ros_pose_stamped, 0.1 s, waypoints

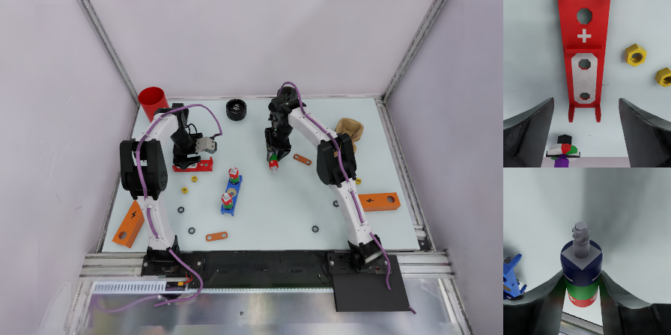R 401 -40 48, -4 28 -96, 9 -96 -28, 36. L 388 299 66, 0 -17 -99, -100 -2 0, 71. Camera -183 30 969, 51 1 -86, 0 -100 -2
right_pose: {position: {x: 0.4006, y: -0.0400, z: 0.0477}, orientation: {x: -0.989, y: -0.045, z: 0.011, w: 0.142}}
right_gripper: {position: 0.0355}
left_pose: {position: {x: 0.3879, y: 0.2985, z: 0.0661}, orientation: {x: 0.712, y: -0.697, z: 0.061, w: 0.061}}
left_gripper: {position: 0.0706}

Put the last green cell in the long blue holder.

right_pose: {position: {x: 0.3984, y: -0.0247, z: 0.0950}, orientation: {x: -0.977, y: -0.089, z: -0.047, w: 0.188}}
right_gripper: {position: 0.0225}
left_pose: {position: {x: 0.3883, y: 0.2992, z: 0.0660}, orientation: {x: 0.713, y: -0.696, z: 0.057, w: 0.059}}
left_gripper: {position: 0.0716}
